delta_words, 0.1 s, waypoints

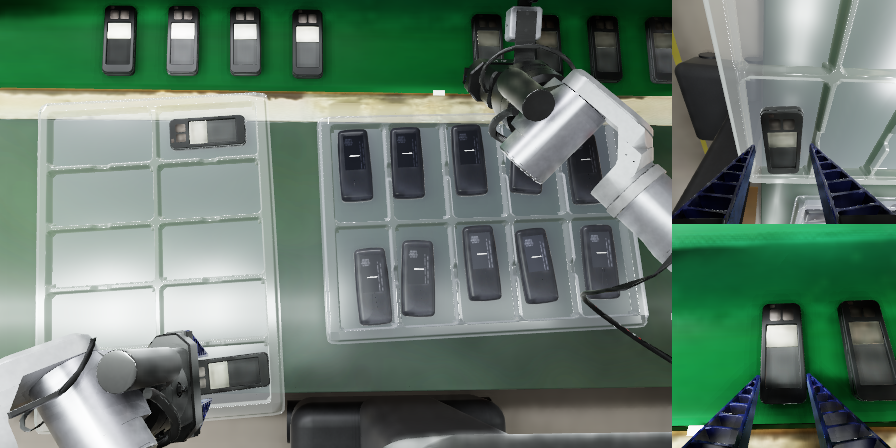R 289 850 411, -1 74 67, 100 0 1, 49. L -128 818 -52, 15 99 2, -12 0 99, 57. Camera 862, 6 98 19, 100 -6 0

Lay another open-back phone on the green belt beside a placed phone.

R left 1 up 10 tipaway 0 open 7 L right 1 down 10 near 1 tipaway 0 close 1
